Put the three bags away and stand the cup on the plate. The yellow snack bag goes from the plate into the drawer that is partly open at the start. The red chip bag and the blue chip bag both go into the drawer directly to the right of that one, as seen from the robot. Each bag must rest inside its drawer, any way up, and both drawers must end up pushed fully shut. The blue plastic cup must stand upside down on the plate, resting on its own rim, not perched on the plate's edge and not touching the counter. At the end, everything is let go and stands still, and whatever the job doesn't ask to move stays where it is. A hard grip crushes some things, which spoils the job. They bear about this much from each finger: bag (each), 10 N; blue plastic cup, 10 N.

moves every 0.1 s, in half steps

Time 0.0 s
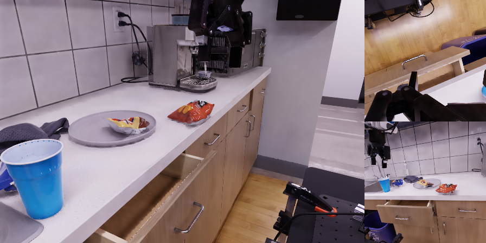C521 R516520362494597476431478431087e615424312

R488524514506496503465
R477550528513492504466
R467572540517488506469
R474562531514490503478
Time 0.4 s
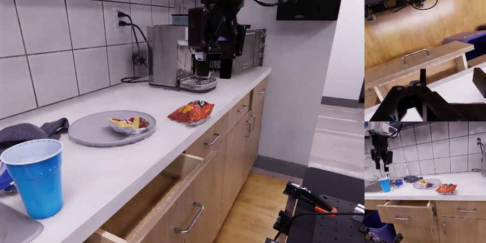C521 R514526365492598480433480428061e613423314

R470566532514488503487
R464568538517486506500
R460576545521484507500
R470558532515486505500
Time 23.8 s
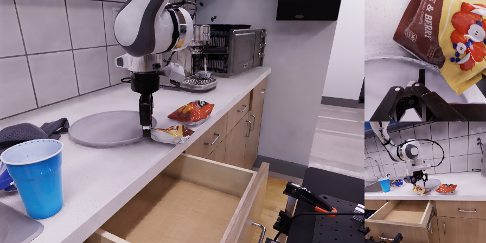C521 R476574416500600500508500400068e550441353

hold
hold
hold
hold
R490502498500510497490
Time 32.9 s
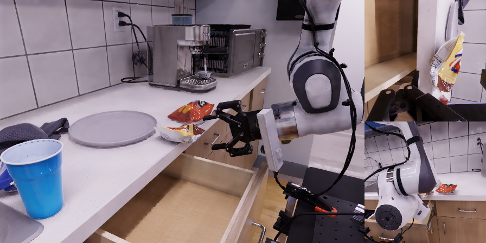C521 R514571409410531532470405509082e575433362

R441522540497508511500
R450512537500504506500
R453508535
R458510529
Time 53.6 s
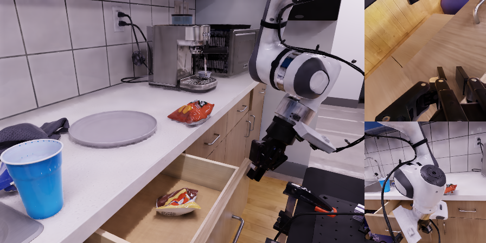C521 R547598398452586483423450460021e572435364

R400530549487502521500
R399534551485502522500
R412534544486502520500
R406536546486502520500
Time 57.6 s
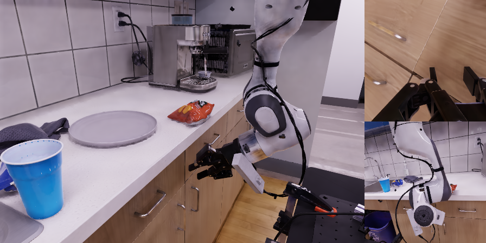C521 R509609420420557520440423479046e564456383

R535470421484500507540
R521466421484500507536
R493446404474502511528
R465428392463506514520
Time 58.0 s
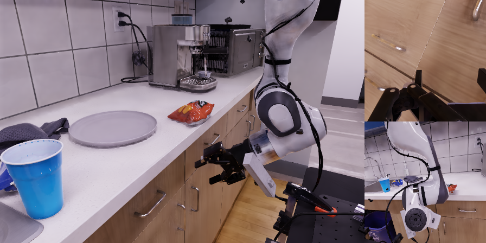C521 R512604411419555518442420486080e566451380

R444412379456510515511
R434404372452510516500
R436400370452512516500
R440402372452514513500
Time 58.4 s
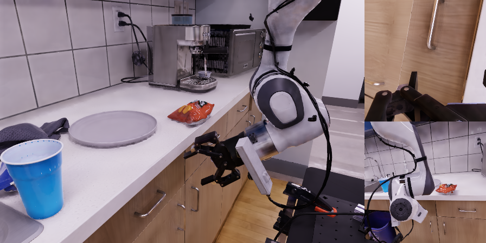C521 R503591396415551512449414506087e568442371

R440404372452516513500
R440406372450514512500
R440406372450514512500
R441404373450514512500
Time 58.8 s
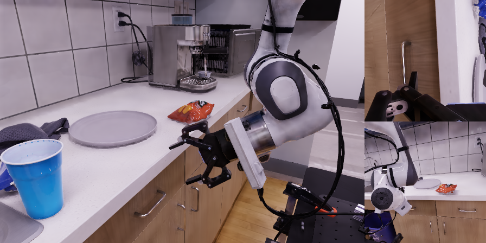C521 R495579381412547508456414525087e569433359

R443404375450514512500
R443404375450514512500
R444412382449514513500
R447420387449514513500
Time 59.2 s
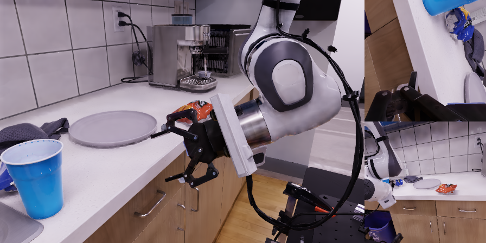C521 R484564364409540505468420550087e572426341

R452442402446512513500
R455462416446512513500
R459482431443512513500
R457498441443512516500
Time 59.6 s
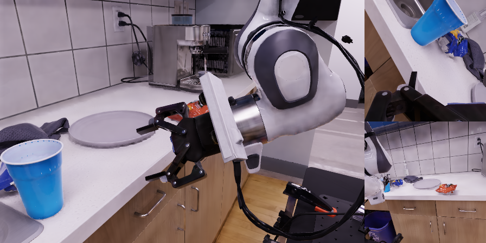C521 R478557354406534503477431569087e574424334

R458512448440512516500
R458524451439512517500
R457536455437510516500
R454544458437510516500
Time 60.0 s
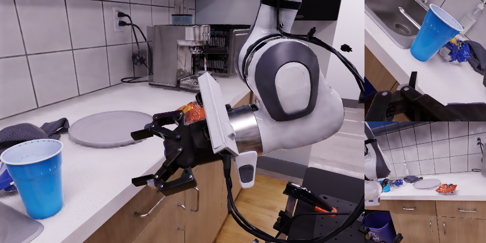C521 R474557349404526502487448584087e570426338

R450548462437510516500
R448552469437512516500
R450552474440512516500e426578616
R455550479445512515500e436578612
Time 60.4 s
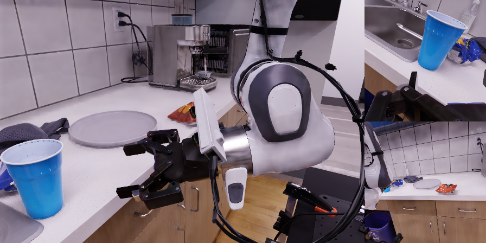C521 R470560346402520501494466594087e562431347

R459546481452510513500
R466536482462506509500
R468530478464504509500
R469522477466502511500
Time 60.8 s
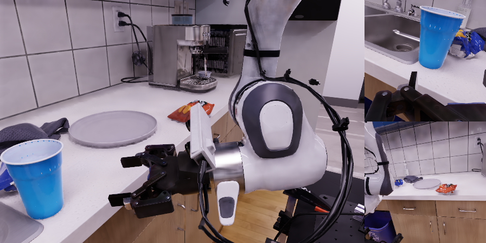C521 R467565346401515504501482598087e557439358

R468520475466502511500e480558572
R469522474466502511500e483562578
R472520477466502511500
R476518481472500508500
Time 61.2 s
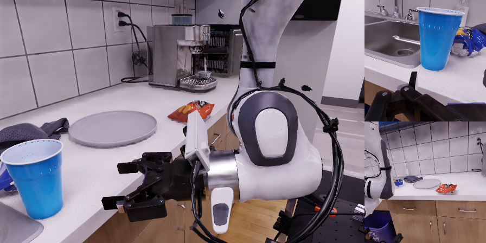C521 R465567346401513505504491600087e556443364

R481514480477498508500
R482508478481496507500
R483504477484496507500
R485502479486496505500
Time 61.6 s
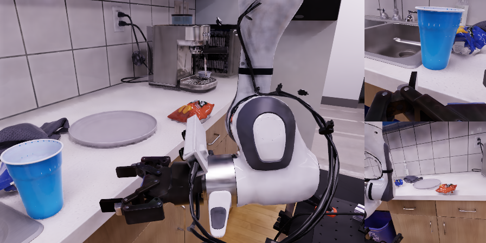C521 R465568345401512505504495600087e555445366

R486504483487498504500
R490504490491498503500
R496504496
hold
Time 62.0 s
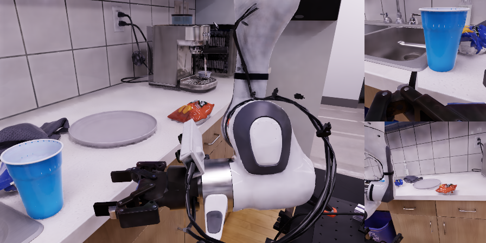C521 R463568343401510503503501600087e554448369

hold
hold
hold
hold
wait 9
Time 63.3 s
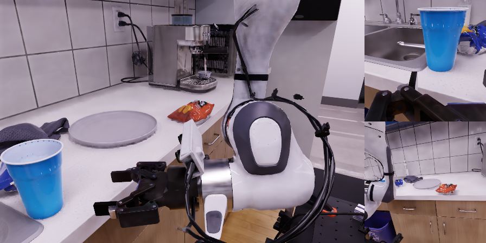C521 R463568343401510503503501600087e554448369

hold
hold
hold
hold
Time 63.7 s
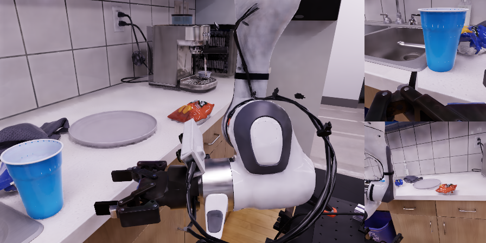C521 R463568343401510503503500600087e554448369

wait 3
R469504502501494499500
R439508506501488499500
R433510506501486499500
R415514510499486499500
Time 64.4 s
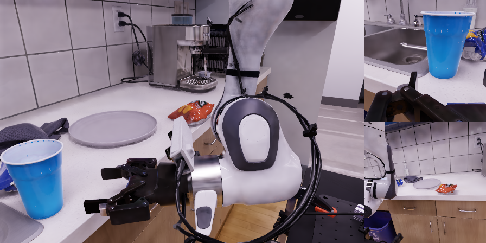C521 R457567343400509499498498600087e553448368

R411520511496486496500e477534517
R426526510496488496500e480536522
R428528506494492497500
R431528500493498496500
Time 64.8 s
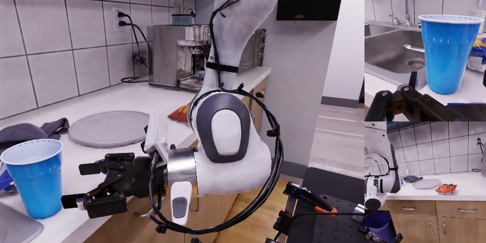C521 R449566345401509493493497600087e552449368

R438530496493500496500
R441528493493500496500
R446526499493502496500
R452526502493504496500
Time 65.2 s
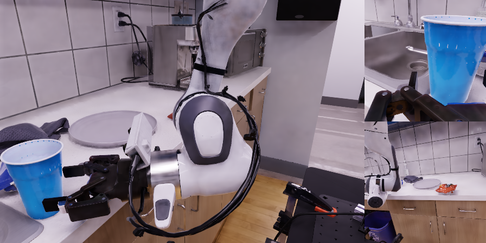C521 R441567343401508491491497600087e549452368

R457526505492504494500e487536527
R463526505492504494500e491536528
R465526506493504496500
R467524509493506496500
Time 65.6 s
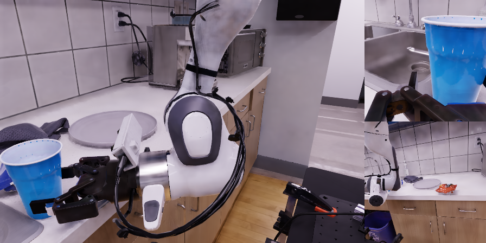C521 R437567342401508490490497599087e548453369

R470524512494506494500
R474524511494506494500
R480524511494506494500e500530528
R483524511496506496500e500528528
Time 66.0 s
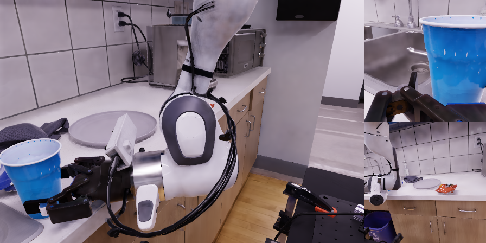C521 R435567342401508490490498599087e547454369

R487524513496506496500
R490524515496506496500
R491522514497506494500
R491522514497506494500
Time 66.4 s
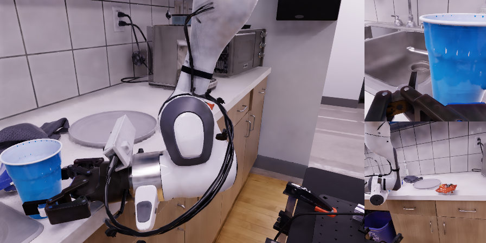C521 R434568342401509490490499600087e547455370

R491518511497506497500
R494514508
R496510504
R499506501
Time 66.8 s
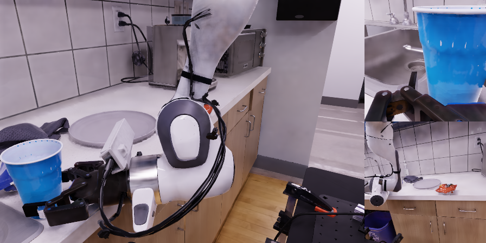C521 R433570344401510493493501600087e547458373

hold
R500496497
R501494499
R501494499
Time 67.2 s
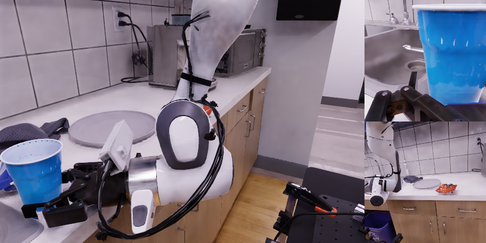C521 R433570343401510493493501600087e547459373

R503496500
R503496500
R503496500
R503496500
R503496500
R503496500
R503496500
R504498499
R504500499
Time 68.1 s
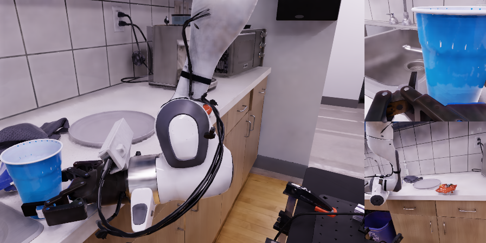C521 R433570344401510493493500600087e547458373

R503500497
hold
hold
hold
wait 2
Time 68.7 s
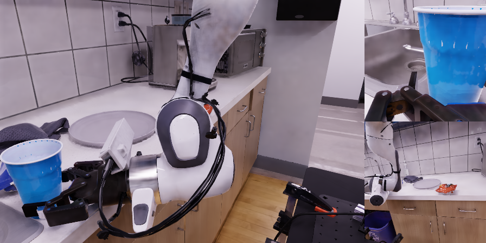C521 R433570343401510493493500600087e547458373

R500500500500500500482
R500500500500500500482
R500500500500500500486
R500500500500500500495
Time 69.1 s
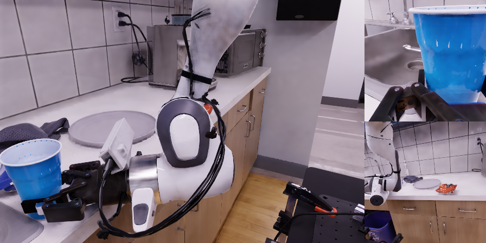C521 R433570344401510493493500600069e547458373

hold
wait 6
R500474500
R500450500
R499416499
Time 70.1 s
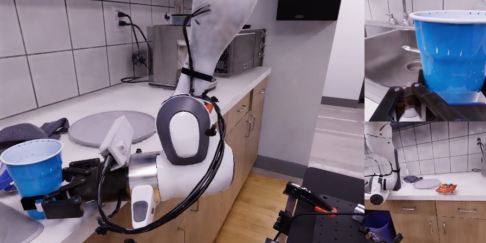C521 R433567344401510493493500600069e548455371

R501390496
R508398523
R515414553
R521434580
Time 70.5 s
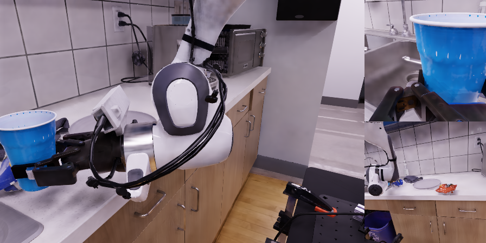C521 R432553347401509493493500600069e554445365

R522456592500502497500
R520468592500502497500
R517478592499502496500
R514488592499502496500
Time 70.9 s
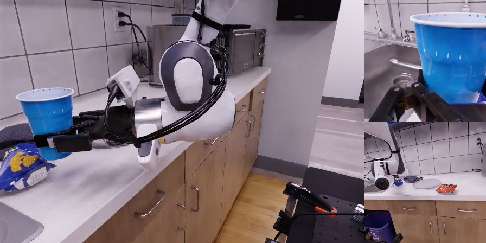C521 R435548362401511497497500600069e560440363

R510492596500504494500
R507496599500504494500
R505498601500504494500
R504500602500506494500
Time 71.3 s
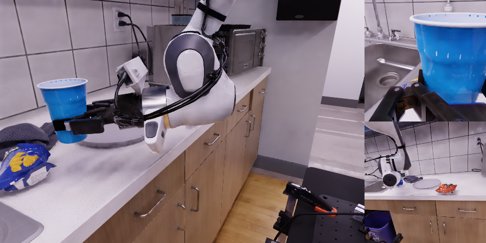C521 R437546376401513501501501600069e563439364

R504502602500506494500
R504504602500506494500
R504504602500506494500
R504506605500506494500
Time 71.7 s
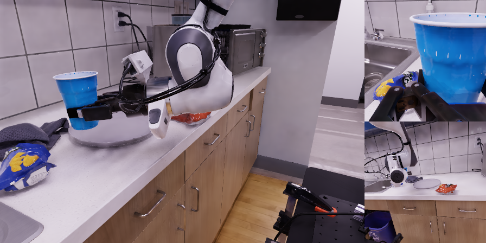C521 R438546389401515506506500600069e565439365

R504508605500506494500
R502510606500506494500
R502514606499506493500
R502516609499506493500
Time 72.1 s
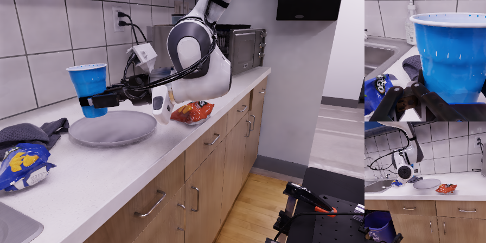C521 R440543405402518511511500599069e566439367

R502520609497506494500
R501524605499506496500
R499528582
R499530571499504496500
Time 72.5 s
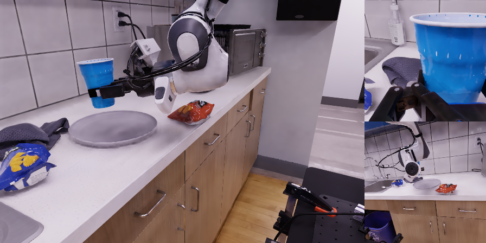C521 R441542418403519515516500599069e567441369

R498530561
R498528558
R498528555499502496500
R499528551e494528531
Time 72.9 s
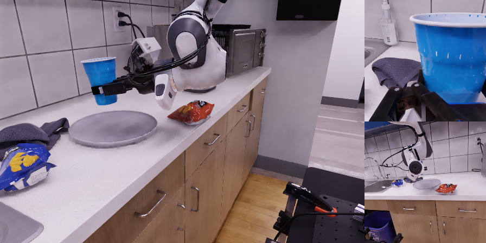C521 R441542424404520517518500598069e566442371

R499530542
R499530537
R498532532
R497532531500500494500
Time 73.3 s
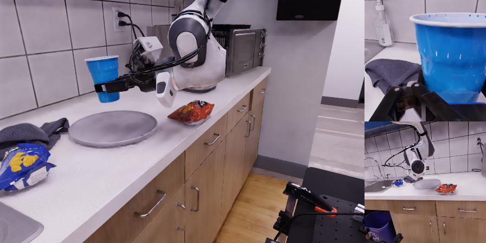C521 R442542428404520518519500598069e567443371

R494532531
R494532525
R494532520
R495534515
